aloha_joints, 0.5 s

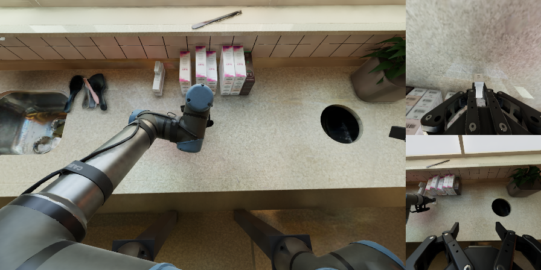R joints -74 -53 -110 -77 83 15, 374 -370 439, 52 1 -86, -1 -100 -2, 88. L joints -103 -118 -107 -25 98 -203, 617 56 52, 33 7 -94, -19 98 0, 19. Camera 289 40 728, 28 -2 -96, -2 -100 1
[-1.806, -2.061, -1.866, -0.444, 1.706, -3.546, 0.21, -1.285, -0.933, -1.926, -1.345, 1.454, 0.264, 1.00]

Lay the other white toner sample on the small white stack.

[-1.707, -2.033, -1.831, -0.497, 1.643, -3.378, 0.20, -1.285, -0.933, -1.926, -1.345, 1.454, 0.264, 1.00]
